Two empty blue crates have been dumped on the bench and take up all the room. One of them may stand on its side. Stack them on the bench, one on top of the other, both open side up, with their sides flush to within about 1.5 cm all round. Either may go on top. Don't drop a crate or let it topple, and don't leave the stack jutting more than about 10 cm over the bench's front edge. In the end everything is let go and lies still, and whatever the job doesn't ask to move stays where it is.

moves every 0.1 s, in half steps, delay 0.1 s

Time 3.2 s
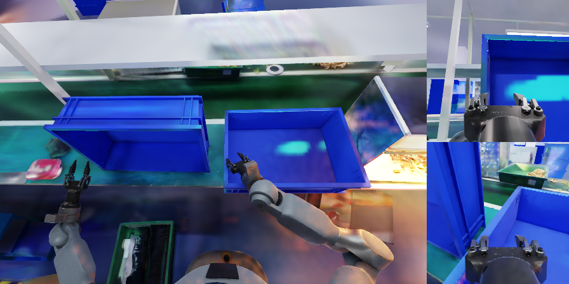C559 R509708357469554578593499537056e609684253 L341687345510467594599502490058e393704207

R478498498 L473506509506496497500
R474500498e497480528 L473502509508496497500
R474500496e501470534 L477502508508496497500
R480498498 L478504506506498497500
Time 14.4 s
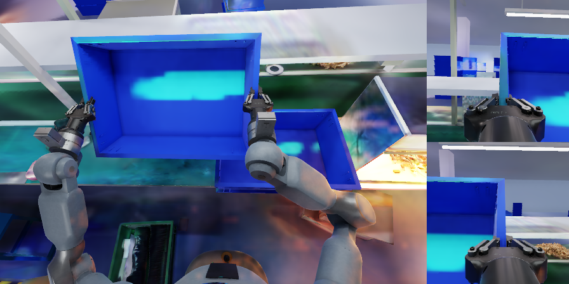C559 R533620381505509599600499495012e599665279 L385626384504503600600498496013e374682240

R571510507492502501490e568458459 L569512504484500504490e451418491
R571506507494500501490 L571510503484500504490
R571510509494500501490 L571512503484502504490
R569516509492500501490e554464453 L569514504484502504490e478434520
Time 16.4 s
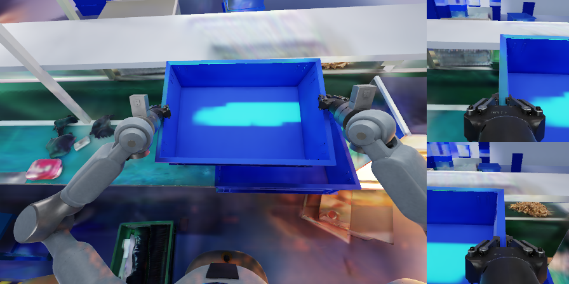C559 R596642385504551586600499496012e632628242 L448646384503556583600500496012e377640274

R550506501492502503490 L547504504492500501490
R550506501492502503490 L547508504494502501490
R548506501492502503490 L545508504494502501490e522458522
R550504501492502501490 L547508504492502501490e524448522
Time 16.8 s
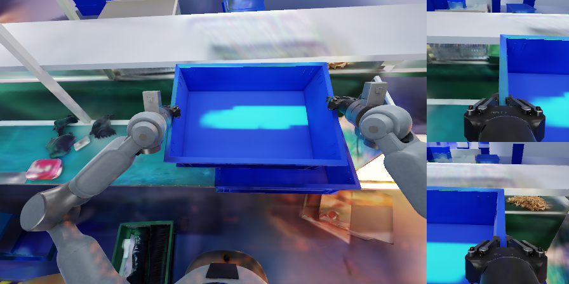C559 R605646385503557582600499496012e632619239 L456649383503561579600500496012e382635280

R552502501492502501490 L549502505492502501490
R558504500490504503490 L555504503492500501490
R562506500490504503490 L558508502490500501490
R568504500490502501490 L564508500490502501490e543450530
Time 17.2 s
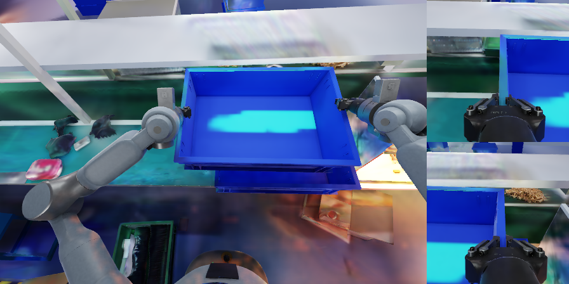C559 R615650384503564577600499496012e629608237 L466652382502568574600500497012e389628286

R572502497490502501490 L568508500490502501490e545442528
R576498495492504501490 L572502499492502501490
R574498495492504501490 L570500497492502501490
R548494499e475454508 L544500500e533460513
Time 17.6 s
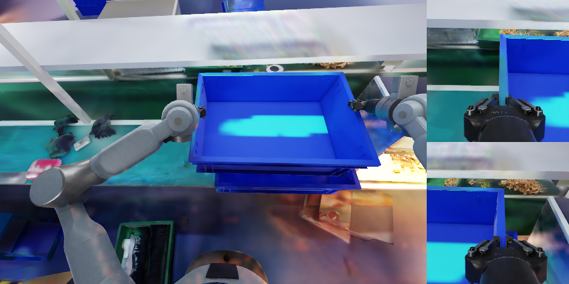C559 R628654382503570571600499496012e626598237 L480655380502574568600500496012e397620291

R542490498498502500490 L538496500498502500490e527452506
R540488498498502502490 L538492500498500500490
R544490496 L542494500
R534490499500502500490 L532496501498500500490e526462504
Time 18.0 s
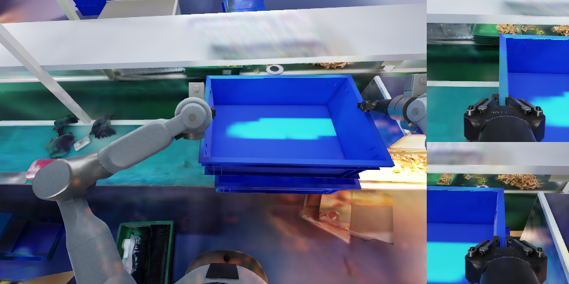C559 R635654380503572569600500496012e622592238 L487655379502576565600500496012e403613293

R528490499e477468510 L526494502e522454498
R524486502500502500490e473462511 L523490506
R522482502 L521490506
R520486502 L518494504500502500490
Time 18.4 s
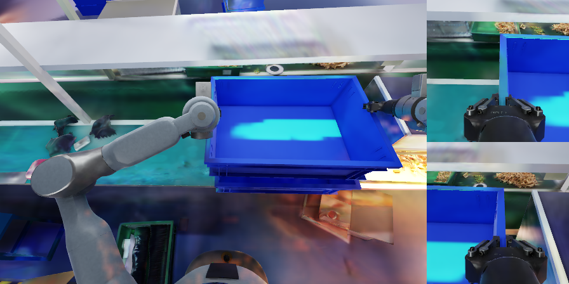C559 R639654380503573568600499496012e619588240 L491655378502577564600500497012e406608293

R520490500e481476510 L518494502e516472496
R520488500500502502490e475470512 L518492502e516468496
R518482504 L517490506
R513484507 L511492509
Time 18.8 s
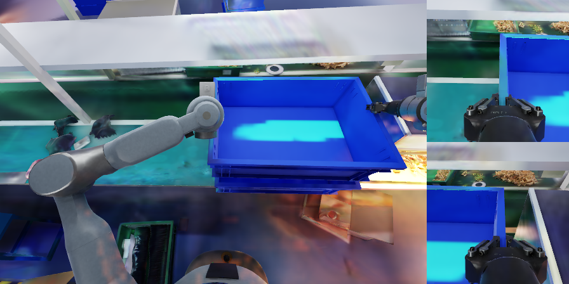C559 R641654379503574567600500496012e617585241 L493655377502577564600500496012e408605293

R509490505e492492505 L507496507
R507490505e492490503 L505496508
R507486505 L505494508
R507486507 L505494508
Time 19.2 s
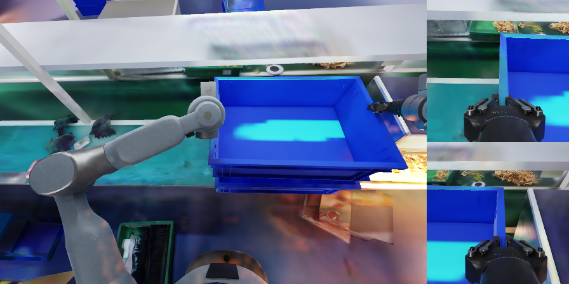C559 R641654378503574567600500496012e616584241 L493655377502577564600501496012e409605293

R507488505 L505494508
R504492504 L503496506
R502496502 L500498504
hold
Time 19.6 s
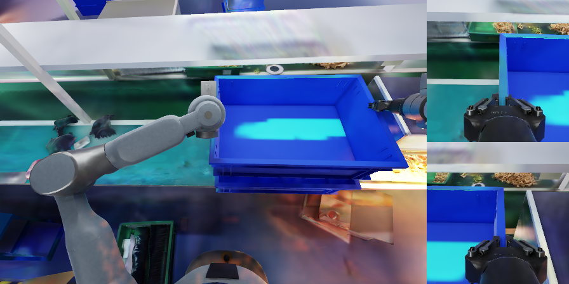C559 R642653379503574568600500495012e616584242 L494654378502577564600500496012e409605293

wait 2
R502512502 L502514502
R504526504502500500490 L504530502
R506544501502500500490 L504548500502500500490
R504548500502500500490e497500508 L504554500504500500490
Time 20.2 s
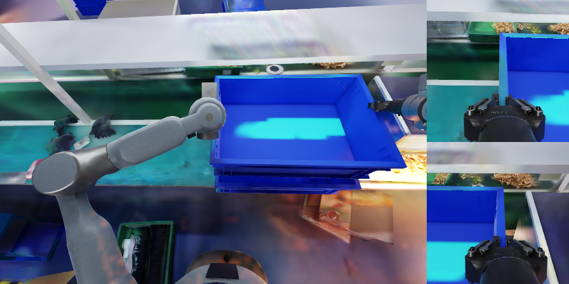C559 R643656380503572569600500495012e616584242 L495658379503575566600500496012e409606294

R502536498e489490509 L502540498
R500530496 L500530496
R498528498 L498526498
R498530498 L498530498
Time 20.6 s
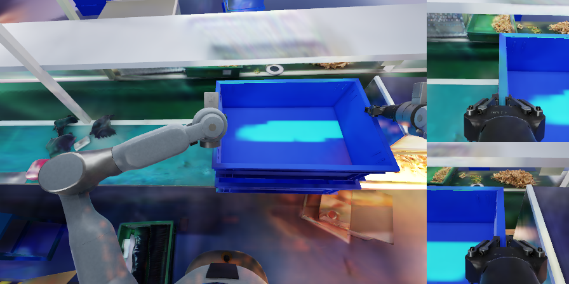C559 R643661380504571570600500495012e616585243 L495665379503575566600500496012e409609295

R498524496 L498522498
R498518498 L498516498
R498518498 L498516500
R498522498 L498520500e498496498
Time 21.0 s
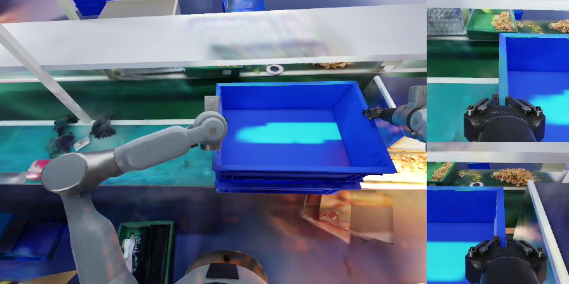C559 R643665380504572570600499495012e616586244 L495668378503575566600500496012e408610295

R498518498 L498514498e498494498
R498516498 L496512498
R498516498 L498518498
R498516498 L498516496
